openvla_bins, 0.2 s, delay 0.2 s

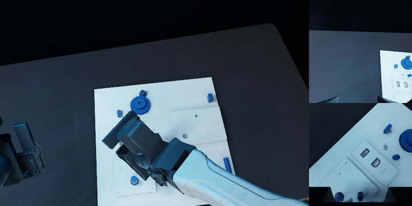R -25 159 706, -37 9 92, 63 -70 33, 28. L -270 104 534, -15 -40 90, 98 -19 8, 73. Camera 769, 0 -42 -91

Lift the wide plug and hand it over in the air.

139 120 127 142 125 140 97 142 126 142 114 131 130 253
